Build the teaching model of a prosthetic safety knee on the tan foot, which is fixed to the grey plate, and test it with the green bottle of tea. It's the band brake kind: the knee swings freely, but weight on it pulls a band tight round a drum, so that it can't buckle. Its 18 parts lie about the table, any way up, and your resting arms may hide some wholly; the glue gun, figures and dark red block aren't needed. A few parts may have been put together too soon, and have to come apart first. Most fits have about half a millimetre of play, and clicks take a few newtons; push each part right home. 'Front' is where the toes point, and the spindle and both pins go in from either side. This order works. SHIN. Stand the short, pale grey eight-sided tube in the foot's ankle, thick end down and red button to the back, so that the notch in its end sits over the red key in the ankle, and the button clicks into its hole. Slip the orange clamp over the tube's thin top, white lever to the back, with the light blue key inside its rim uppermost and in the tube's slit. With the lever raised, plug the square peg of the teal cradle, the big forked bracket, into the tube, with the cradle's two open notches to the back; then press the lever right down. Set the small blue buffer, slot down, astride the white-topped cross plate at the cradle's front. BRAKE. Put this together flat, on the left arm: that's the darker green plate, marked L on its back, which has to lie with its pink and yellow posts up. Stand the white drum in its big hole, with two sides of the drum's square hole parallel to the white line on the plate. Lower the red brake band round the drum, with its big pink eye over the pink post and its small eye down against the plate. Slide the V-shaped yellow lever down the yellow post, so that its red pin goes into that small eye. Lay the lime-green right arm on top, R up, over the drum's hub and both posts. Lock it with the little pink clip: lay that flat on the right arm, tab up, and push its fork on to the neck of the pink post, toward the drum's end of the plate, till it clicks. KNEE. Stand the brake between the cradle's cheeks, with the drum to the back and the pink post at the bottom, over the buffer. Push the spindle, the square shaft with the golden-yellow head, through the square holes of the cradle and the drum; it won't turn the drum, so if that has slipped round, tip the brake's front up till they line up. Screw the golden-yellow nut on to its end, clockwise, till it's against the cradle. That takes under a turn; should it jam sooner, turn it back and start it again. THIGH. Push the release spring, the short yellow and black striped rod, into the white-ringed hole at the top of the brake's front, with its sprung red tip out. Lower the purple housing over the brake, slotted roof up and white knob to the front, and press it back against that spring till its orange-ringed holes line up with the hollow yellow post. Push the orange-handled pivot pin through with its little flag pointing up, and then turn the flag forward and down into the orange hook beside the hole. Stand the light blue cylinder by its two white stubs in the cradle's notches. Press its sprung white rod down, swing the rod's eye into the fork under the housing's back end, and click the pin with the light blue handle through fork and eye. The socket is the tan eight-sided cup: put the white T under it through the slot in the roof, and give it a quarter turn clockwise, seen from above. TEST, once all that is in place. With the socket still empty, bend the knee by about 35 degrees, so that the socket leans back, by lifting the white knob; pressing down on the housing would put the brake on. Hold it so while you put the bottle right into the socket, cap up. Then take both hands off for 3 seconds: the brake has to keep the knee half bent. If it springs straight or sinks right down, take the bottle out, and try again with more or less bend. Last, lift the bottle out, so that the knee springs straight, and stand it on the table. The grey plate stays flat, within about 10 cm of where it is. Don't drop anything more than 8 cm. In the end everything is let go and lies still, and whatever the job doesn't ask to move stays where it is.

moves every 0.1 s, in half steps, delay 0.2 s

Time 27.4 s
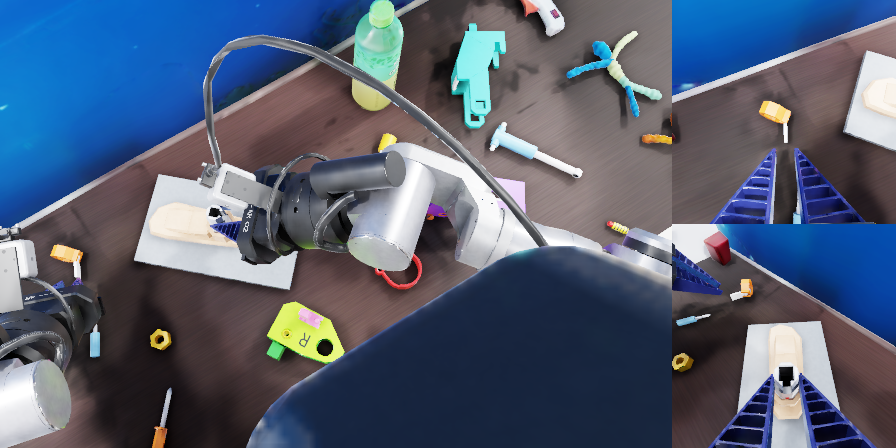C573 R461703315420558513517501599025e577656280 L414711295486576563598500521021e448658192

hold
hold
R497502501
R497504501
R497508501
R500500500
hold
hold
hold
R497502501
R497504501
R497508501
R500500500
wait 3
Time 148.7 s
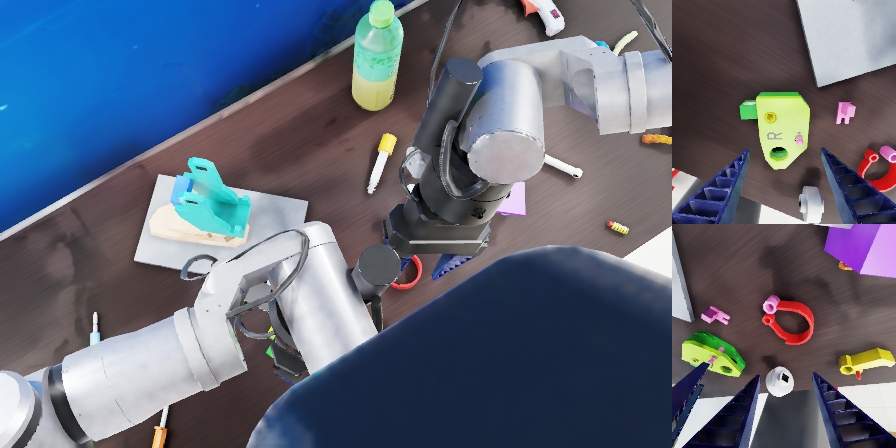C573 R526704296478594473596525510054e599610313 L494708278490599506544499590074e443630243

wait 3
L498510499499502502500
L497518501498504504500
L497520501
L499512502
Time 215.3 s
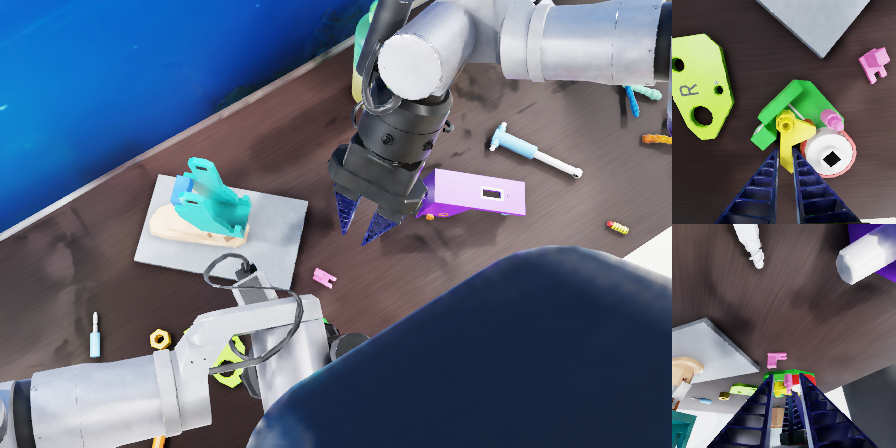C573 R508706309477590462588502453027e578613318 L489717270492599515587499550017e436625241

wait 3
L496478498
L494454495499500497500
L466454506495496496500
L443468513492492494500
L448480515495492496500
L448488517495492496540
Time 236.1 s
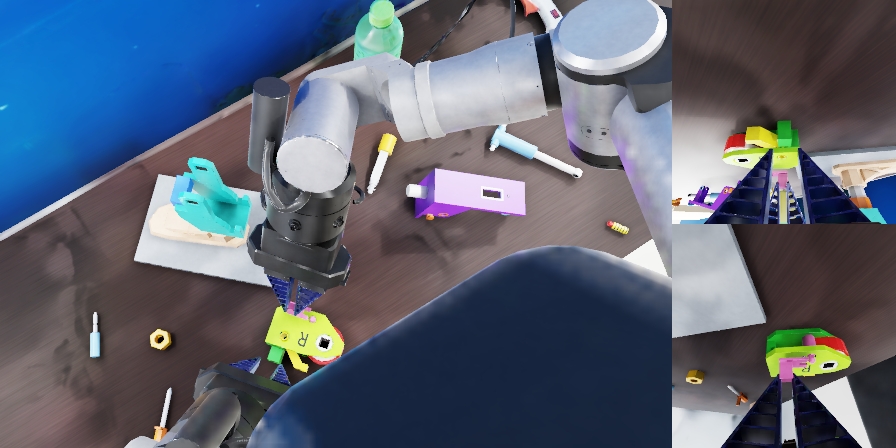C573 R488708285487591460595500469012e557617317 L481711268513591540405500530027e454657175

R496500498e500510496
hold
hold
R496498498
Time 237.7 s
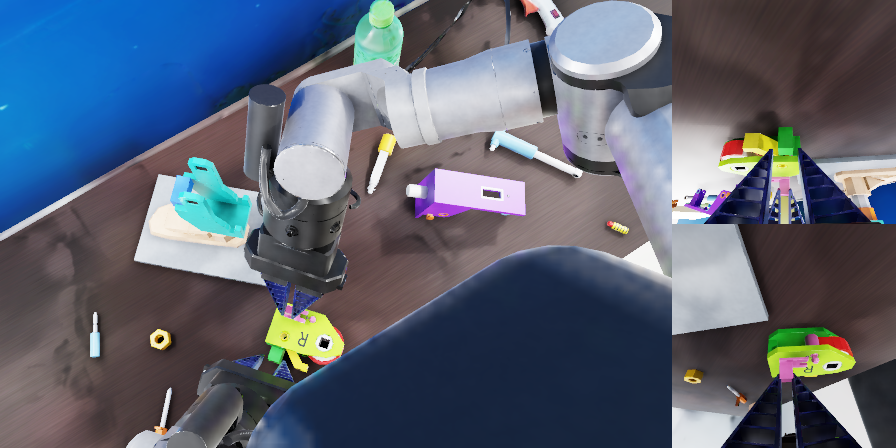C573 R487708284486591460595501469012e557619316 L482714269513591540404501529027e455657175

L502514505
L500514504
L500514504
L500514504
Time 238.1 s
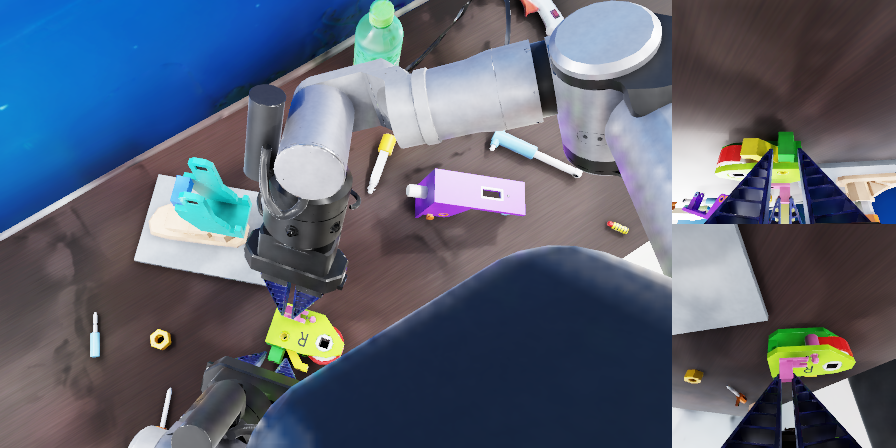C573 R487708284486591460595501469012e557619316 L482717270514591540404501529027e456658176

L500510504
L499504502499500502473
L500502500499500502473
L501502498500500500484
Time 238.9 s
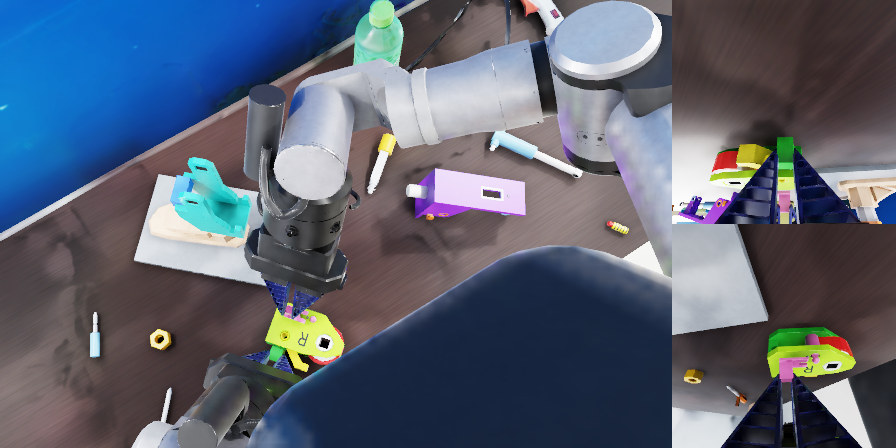C573 R487708284487591460595501469012e557619316 L483719271513591540404501529016e456658177

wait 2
R502502501
R504504502498498499490
R504504502
R502504501
R505502498
R507502499
R507500499
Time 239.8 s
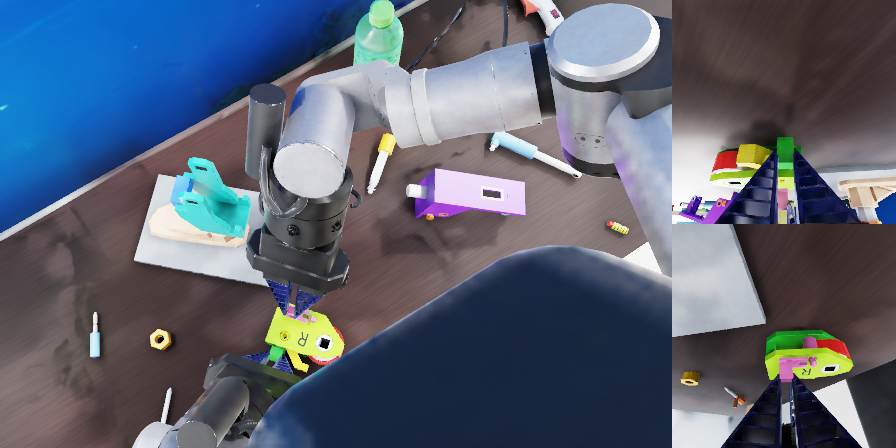C573 R487709284487591459595500470012e557619316 L483719271513590541404501529016e456658177

R509500500
R509502500
R512502499
R512504497
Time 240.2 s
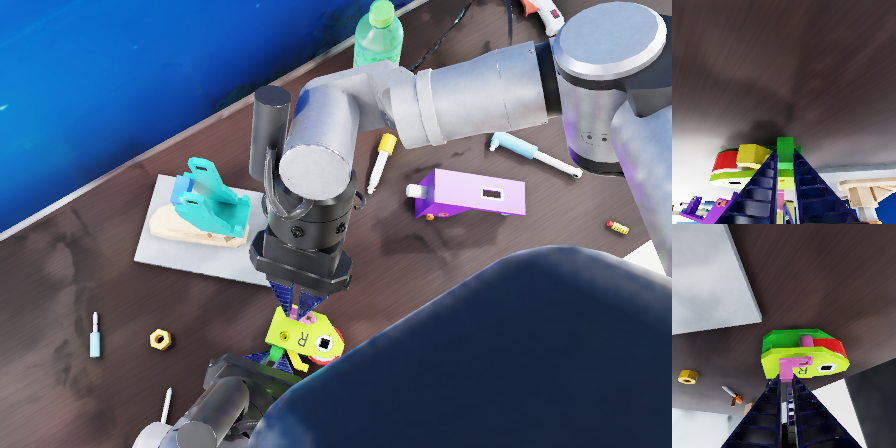C573 R488709283487590459595500470012e558619316 L483719271513590541404501529016e456658177

R515504496
R512504497
R512504497
R512504499 L496500503
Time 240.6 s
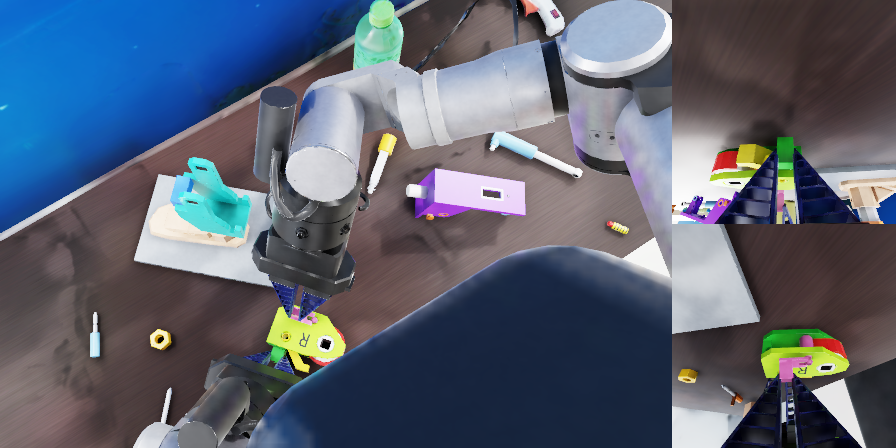C573 R489709283486590460595501470012e559619316 L483719271513590540405501530016e456658177

R510504498 L496500503
R510504498 L495500502
R510504498 L496500500
R510504498 L496500500
R500500500500500500490 L495500502
L495500502
L495500502
L495500502
R497500501 L496500500
R492500503499502497490 L497500501
R488500506 L496500503
R489500504
R494498504
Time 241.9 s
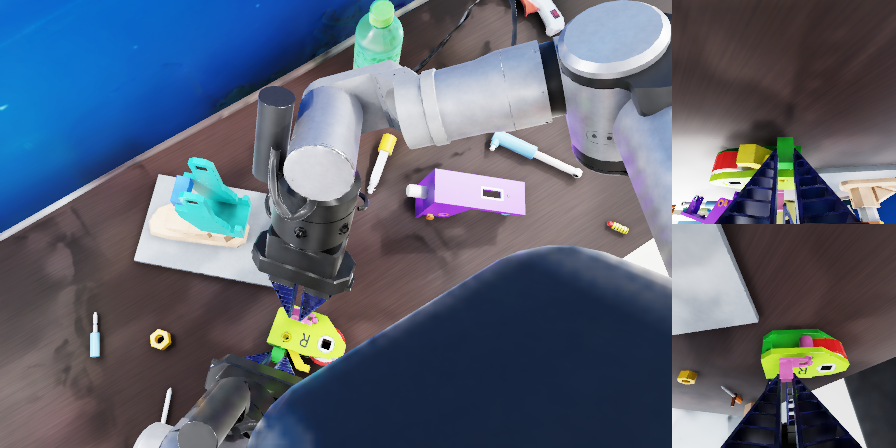C573 R489709283487590459595500470012e558619316 L483719271514590540405501530016e456658177

R495498502
R495498502
R496498500
R496498500
R496498500
R497498501
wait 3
R495500502499500502490
R492500503500500504490
R495502502
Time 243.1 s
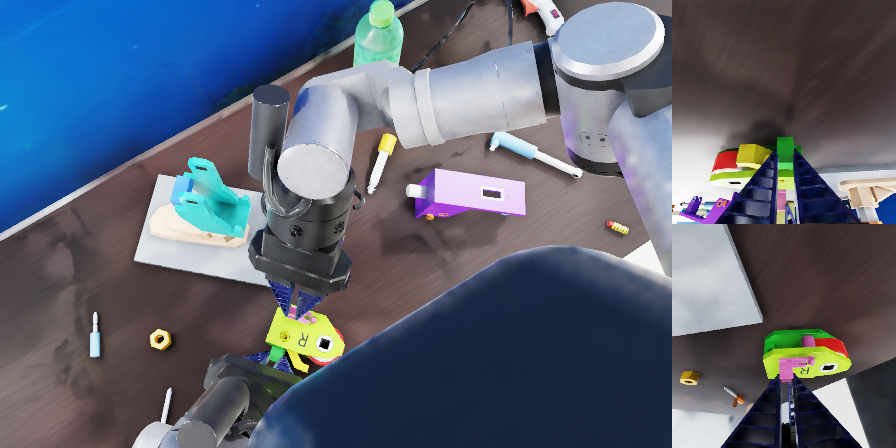C573 R488709284487590459595500469012e557619316 L483719271513591540404501529016e456658177

R503504499
R507504499
R510504498
R512504499
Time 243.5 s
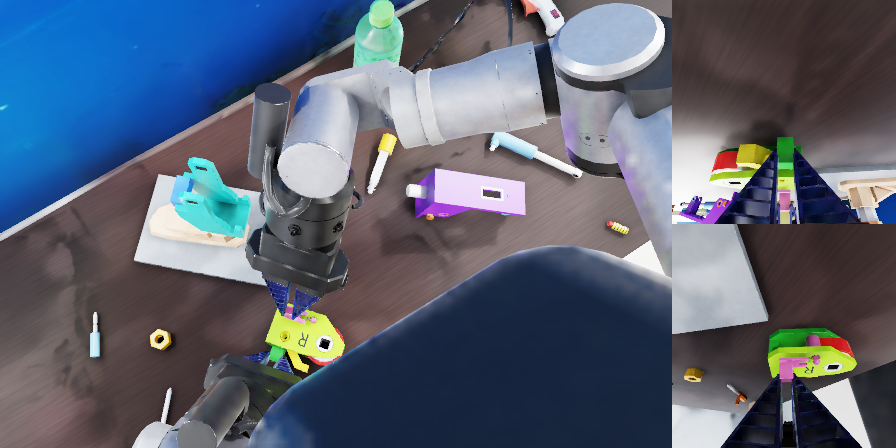C573 R487709284485590459595502469012e557619316 L483719271513591540404501529016e456658177

R513504500
R512502499
R512502499
R512504497
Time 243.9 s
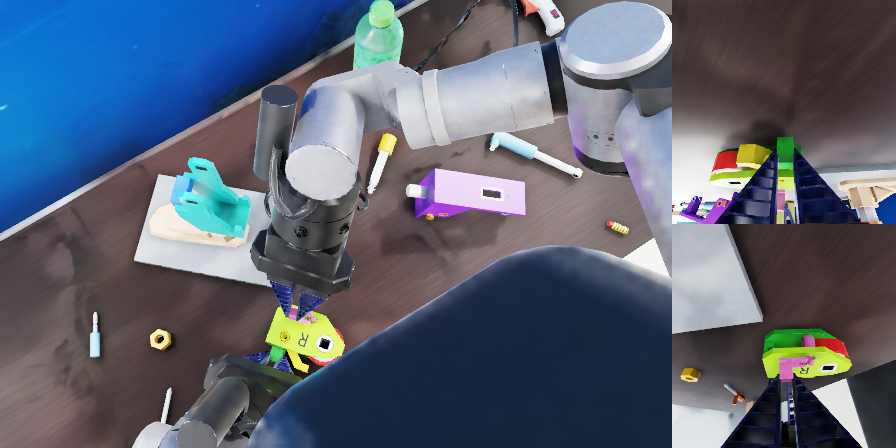C573 R488709283485590459595502470012e559619316 L483719271513591540404501529016e456658177

R515504496
R513504495
R512506497
R512506497
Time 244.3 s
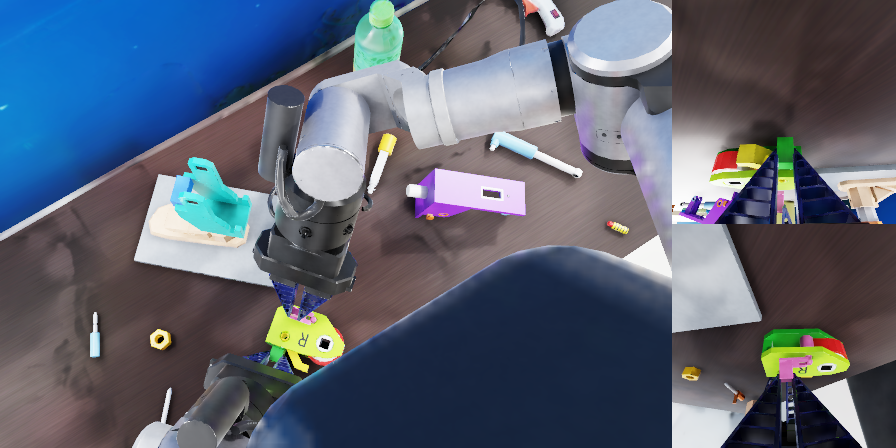C573 R489708283483590460595504469012e560619316 L483719271513591540404501529016e456658177

R512506497
R512506497
R511506496
R511506496
R511506496
R512506497
R512506497
R512506497
R512506497
R512506497
R512506497
R512506497
R512506497
R512506497
R512506497
R513506495
R513506495
R513506495
R513506495
R513506495
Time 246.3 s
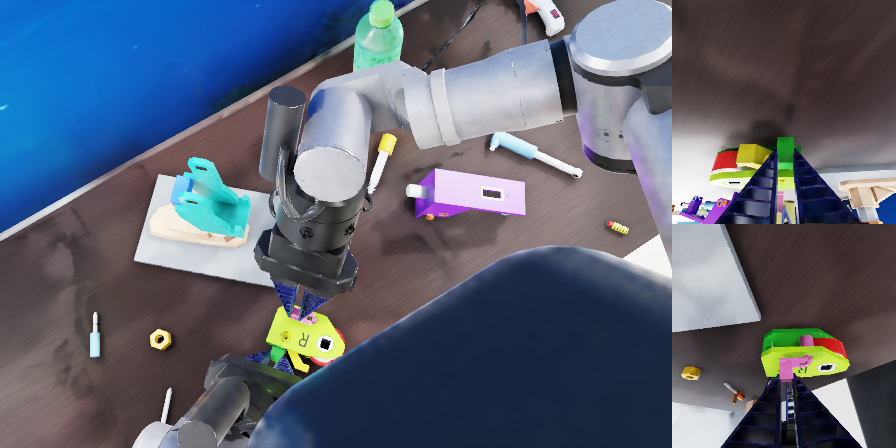C573 R489708283483590460595504469012e561619317 L483719271513591540404501530016e456658177

R512506497
R511506496
R511506496
R511506496
R511506496
R513506495
R513506495
R513506495
R513506495
R513506495
R513506495
R513506495
R513506495
R513506495
R513506495
R508508497499500493490
R503508499497500492490
R499506502497500492490
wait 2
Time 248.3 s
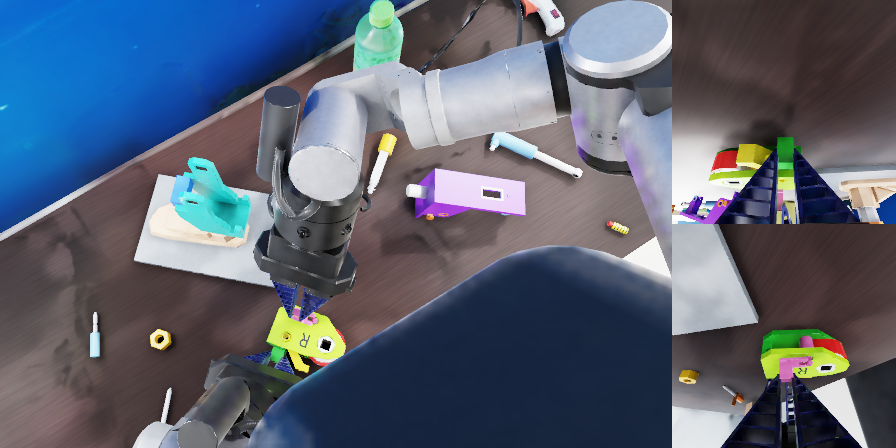C573 R489709283486590459595501468012e559619316 L483719271514591540404501530016e456658177

hold
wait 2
R495500502502502501490
R488500501
R485498504502502505490
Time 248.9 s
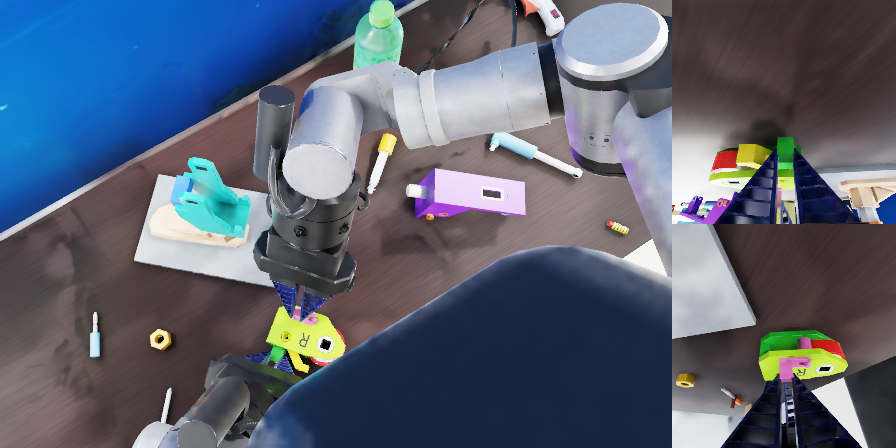C573 R489709283487590459595499468012e558619316 L483719271513591540404501530016e456658177

R489498504
R496500503
R500502500
R503502499
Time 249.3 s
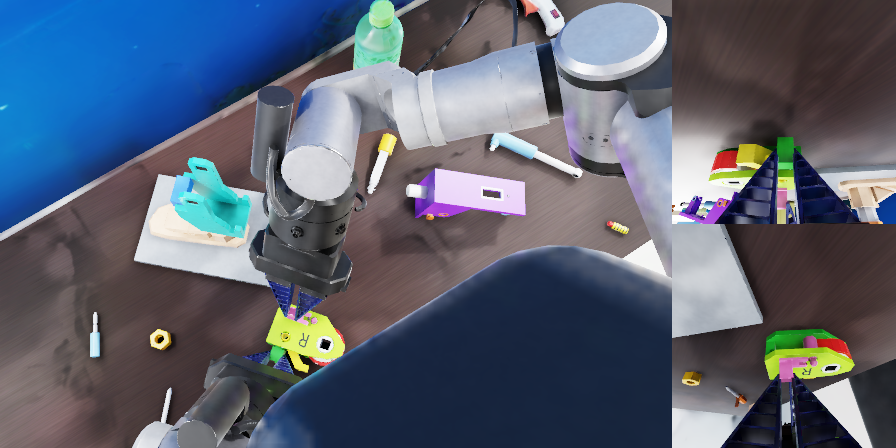C573 R488709283486590459595500468012e558619316 L483719271513591540404501529016e456658177

R505500498
R507500499
R510500498
R510502498
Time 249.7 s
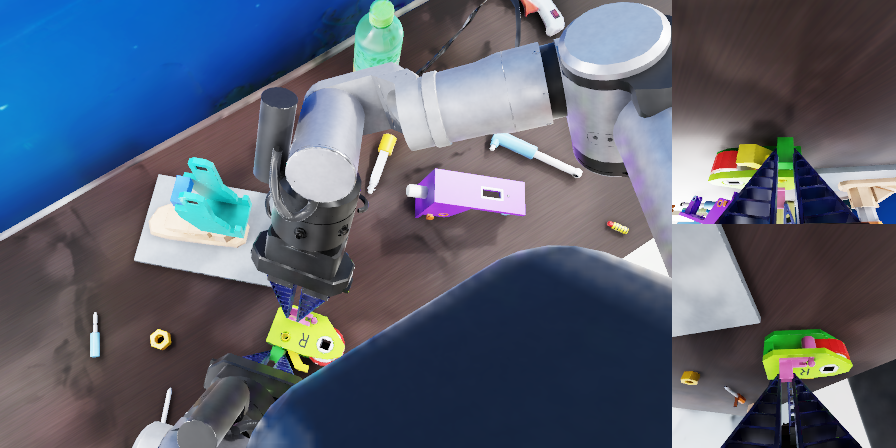C573 R488709283485590459595501468012e559619316 L483719271513591540404501529016e456658177

R511502496
R509500495
R509502495
R505502498
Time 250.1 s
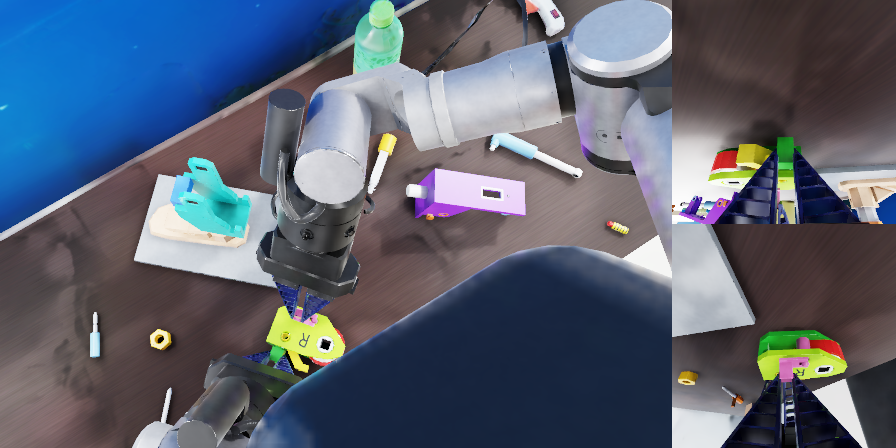C573 R490709283485590460595501468012e561619316 L483719271513591540404501529016e456658177

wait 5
R503500499
hold
hold
hold
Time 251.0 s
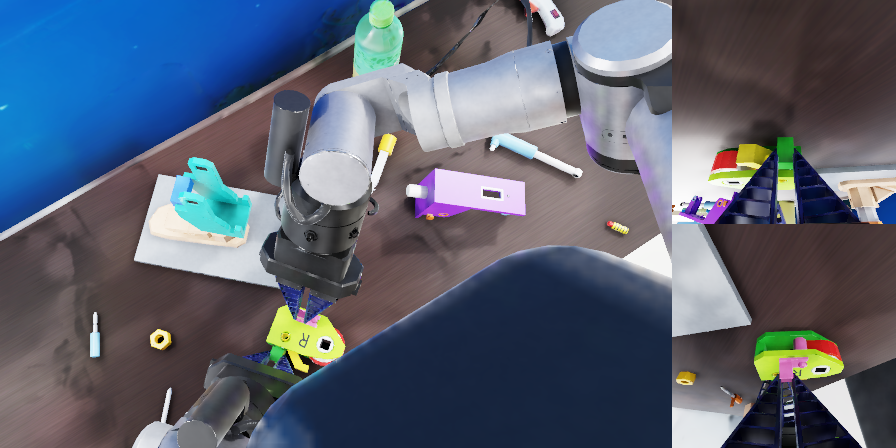C573 R491709283484590460594502467012e561619317 L483719271513591540404501529016e456658177

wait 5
R503500499501498498514
R500500500501498498506
hold
R495500502
R496500503
hold
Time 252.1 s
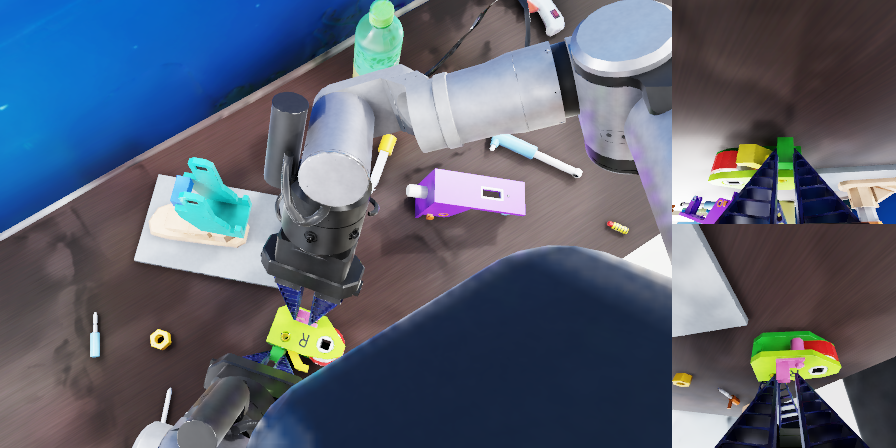C573 R491709282486590460595501468019e561619317 L483719271513591540404501529016e456658177

hold
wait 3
L502498501500500500514
L504498502500500500509
L504498502500502500507
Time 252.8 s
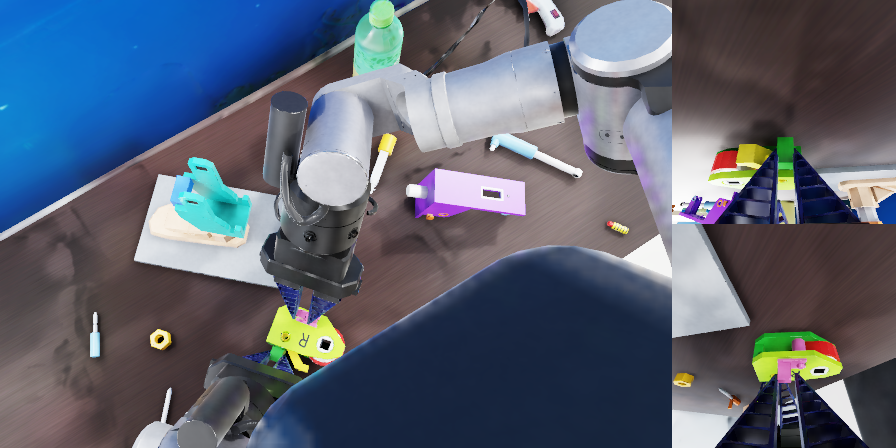C573 R491710283486590460595501468018e561619317 L483719271513591540404501529017e456658177

L507496503
L508496502
L508496502
L508496502
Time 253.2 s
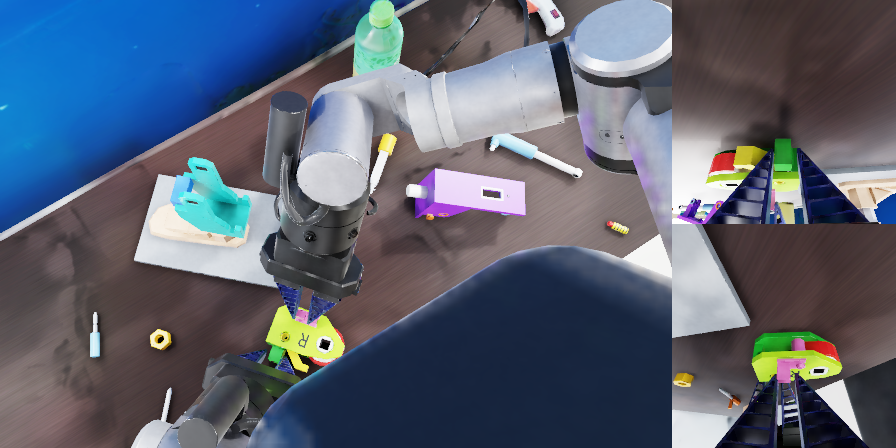C573 R491710283486590460595501468018e561619317 L482719271512591540404500530025e456658177

L506496501
L504496502
hold
hold
hold
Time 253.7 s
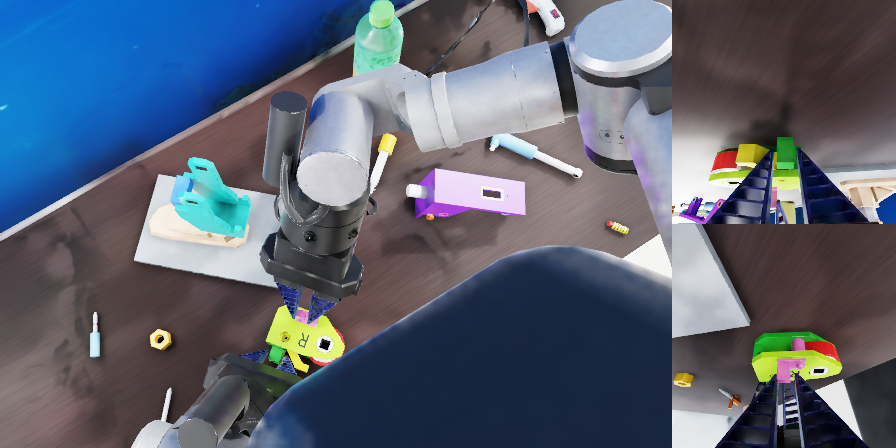C573 R491710283486590460595501468018e561619317 L483719271513591540405501530025e456658177

R504478506 L498478490
R508458515500498500500 L494458480500498500500
R509456509503488504500 L494456471498490495500
R510468494506478505500 L497464465494486488500
R509476477509470504540 L500476458493480481500
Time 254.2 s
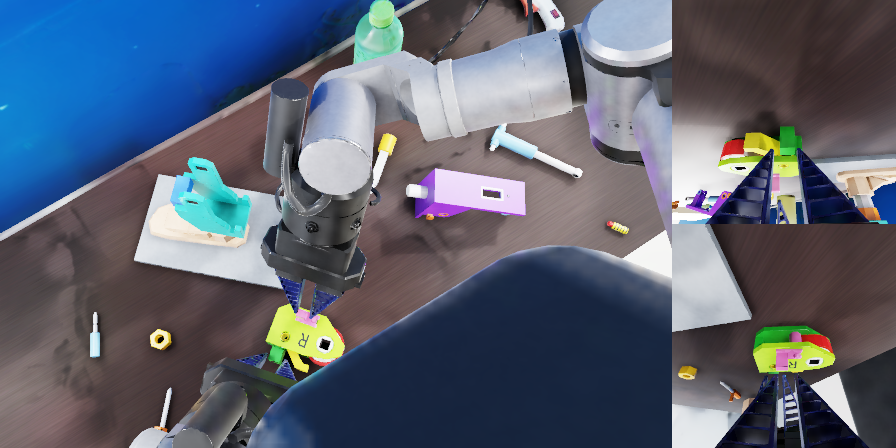C573 R492705284486591460595501470018e562616318 L483713269513591540404501529025e456657175

R510482474511464505540 L501482456492472479500
R511486468511462505540 L503488453492470476500
R512486466512462503540 L505486452490470475500
R512486466511462505532 L503488453490470475500
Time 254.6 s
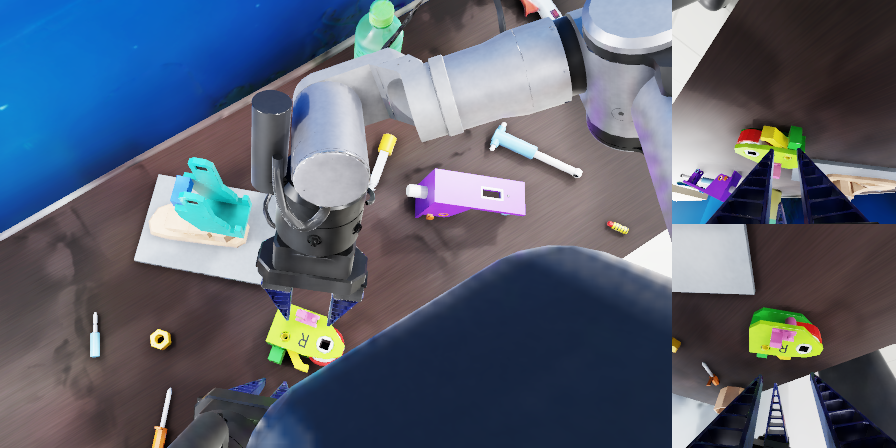C573 R493700281491592463599506489049e560613319 L484709262519590539402514516025e457656168

R511486468511460505517e479500497 L503488453492472476500
R513486468511462505500e478502496 L499494471494482488500
R507482463508462506500 L496498489496494498500
R507486472511462505500
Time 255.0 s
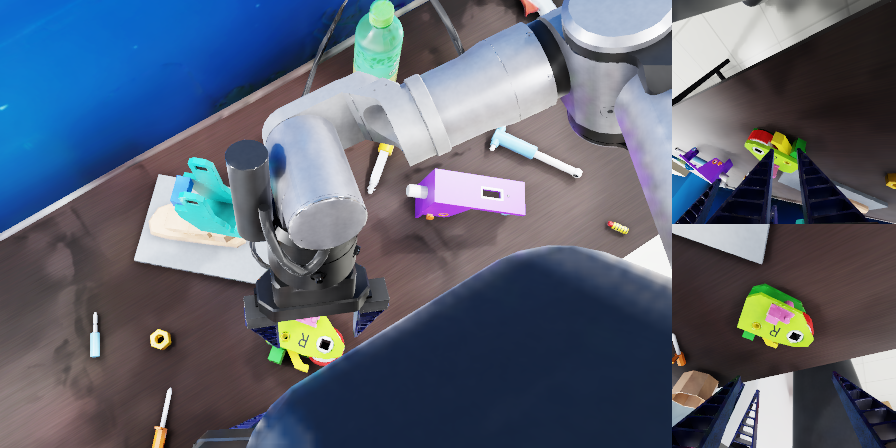C573 R496697274498595470598509520092e555611318 L485706252528588537406533493025e462652158

R505492476511462505500
R495502491511462505500
R488510503512462503500
R481516516512464503500
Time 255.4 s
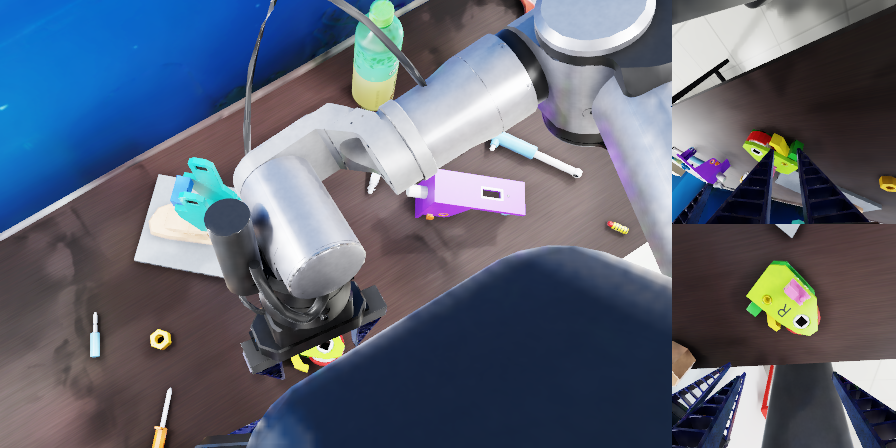C573 R497695269501597476590510543093e550610317 L485705251528589537406533492025e463651157

R479520521511464505500e469512485
R478522523511464505500e472514484
R476522517511464505500
R477522520511464505500
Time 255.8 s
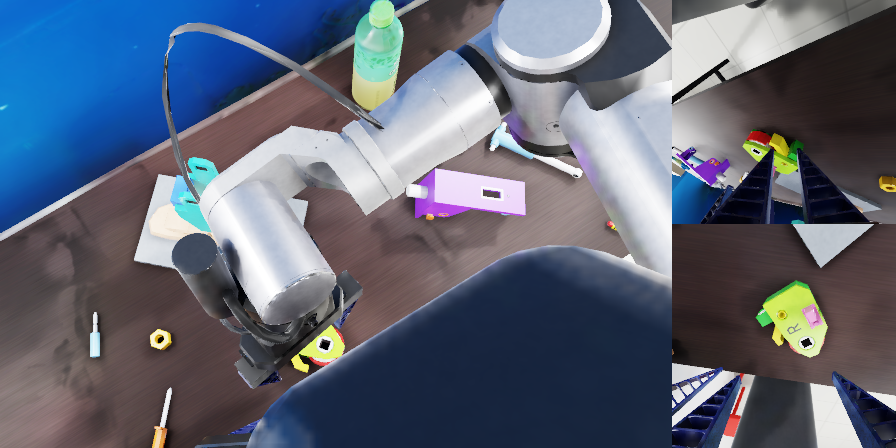C573 R494698271503599484573509568093e543610315 L485705251528589537406533492025e463651157

R478520523512464503500
R478522523512466503500
R480522519511468505500
R488514512505480503500
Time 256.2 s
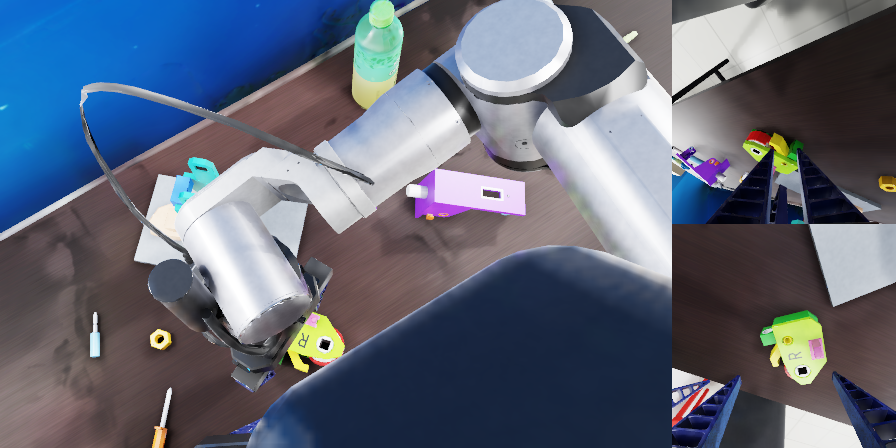C573 R489702275502600492552505585093e537611312 L485705251528589537406533492025e463651157

R494514504502490501500
R496518503502494501500
R496518503
R497516501502496501500
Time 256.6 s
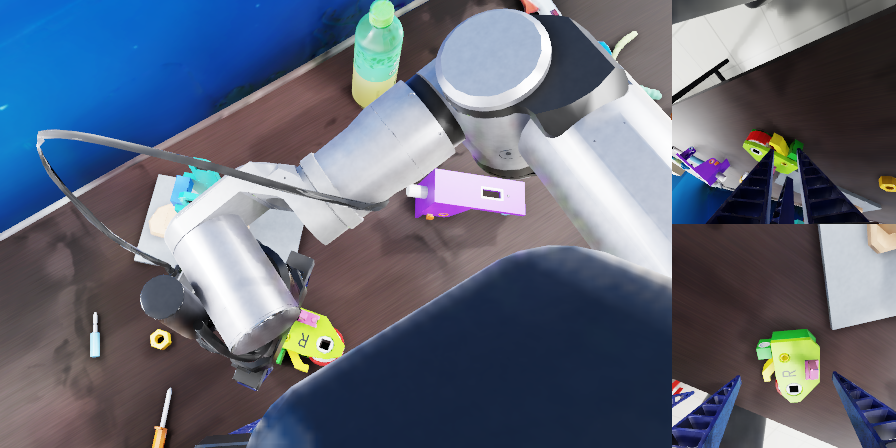C573 R486705278501600498537502593093e534612310 L485705251528589537406533492025e463651157

R497514501e503516495
R500514500500496500500e503518495
R499514502
R497512501502498501500
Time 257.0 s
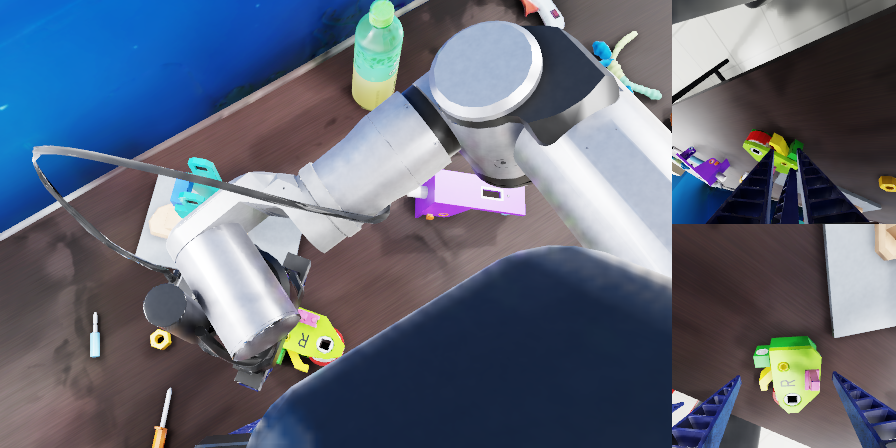C573 R485708278501600499534501594093e533614309 L485705251528589537406533492025e463651157

R498506499
hold
hold
hold
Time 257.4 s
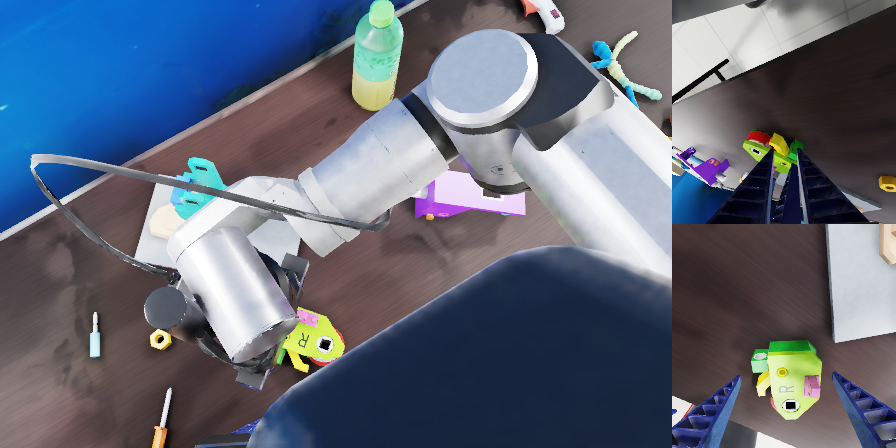C573 R485710279500600500532500595093e533615308 L485705251528589537406533492025e463651157

R503516499
R503528499
R505532498498498499500
R503518499
R502514501
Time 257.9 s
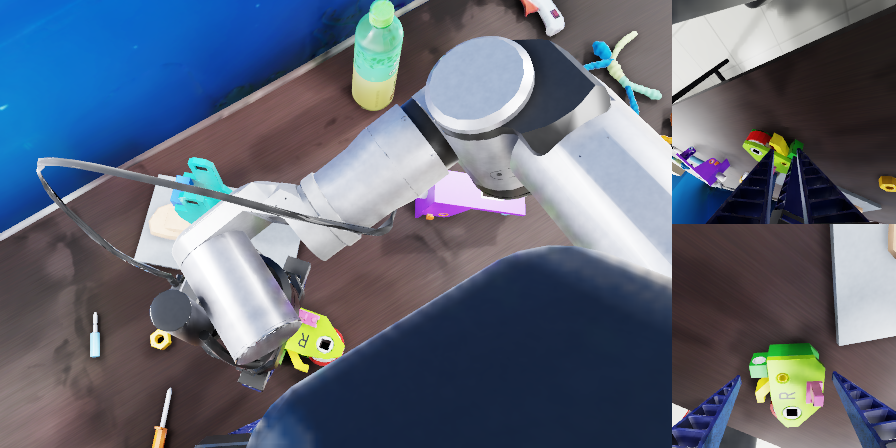C573 R485713278500600500532500595093e533617307 L485705251528589537406533492025e463651157

R500514500
R501516498
R500514500
R500514500
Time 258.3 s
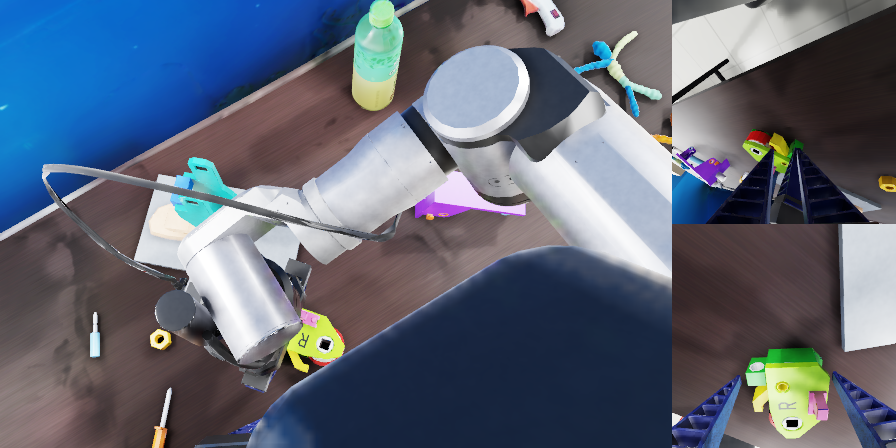C573 R485716278500600499532501595093e533618307 L485705251528589537406533492025e463651157

R500514500
R500512500
R500508500500500500460
R502504501500500500460
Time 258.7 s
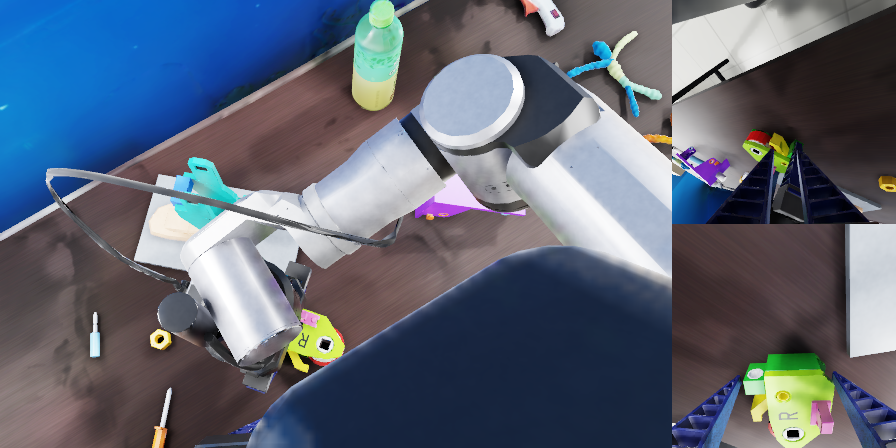C573 R485719278500600499532501595093e533620306 L485705251528589537406533492025e463651157

R500502500500500500460
R500500500500500500460
R500500500500500500460
R500502500500500500460
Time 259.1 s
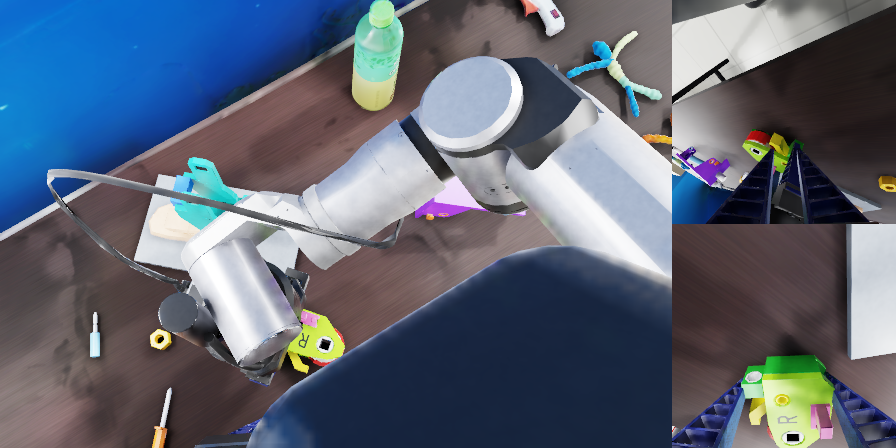C573 R485719278500600499532500595076e533620306 L485705251528589537406533492025e463651157

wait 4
R503478499499502502490
R503454499
R507444499490506506490
R513450495483510512490
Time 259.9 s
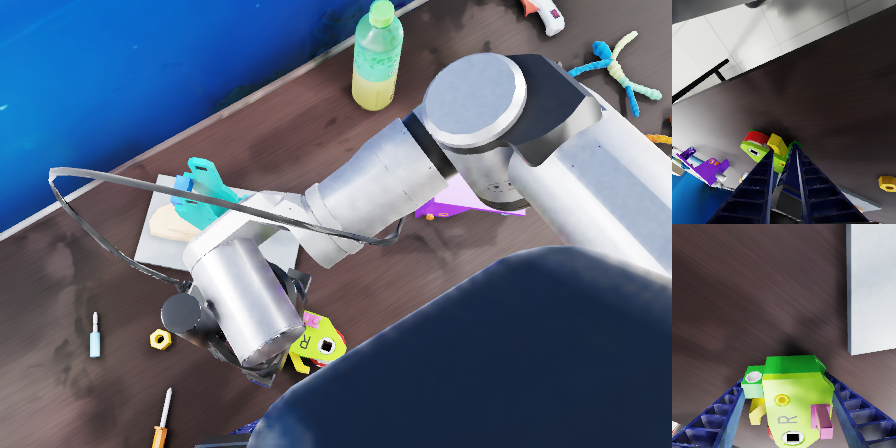C573 R486717278500600499532501595076e535619307 L485705251528589537406533492025e463651157

R524458496477516516490
R527460486472518517490
R528462489469520518490
R528462489471520519490e610508520
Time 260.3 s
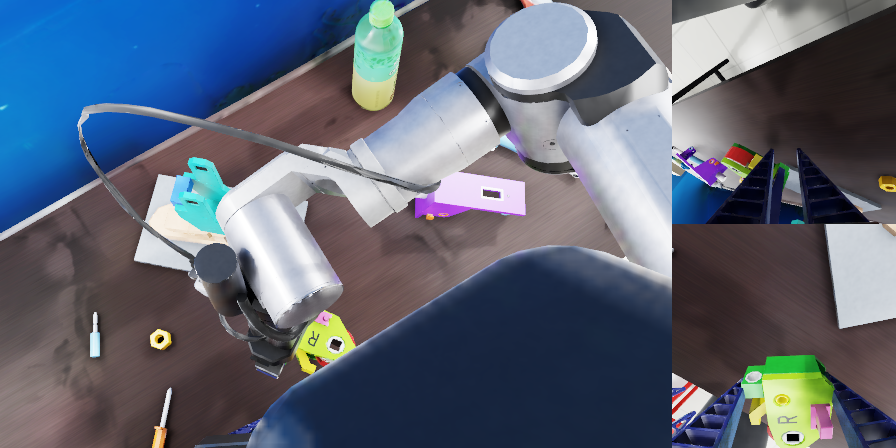C573 R489708277491599487539516590076e547615314 L485705251528589537406533492025e463651157

R528462491471520519490e611508509
R528462487469520518490
R527462491471520519490
R528462491471520519490
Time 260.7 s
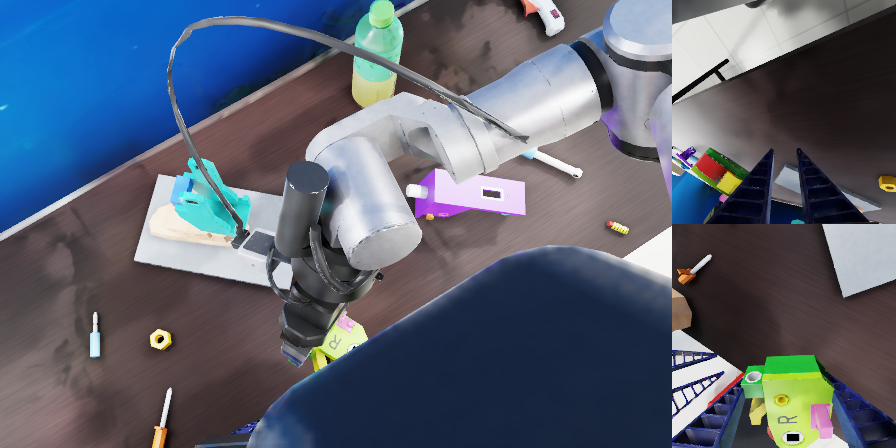C573 R495701275475591468548540578076e568616318 L485705251528589537406533492025e463651157

R527464495472520517490
R525464499472520517490
R515464510472522517490
R509466522472522517490
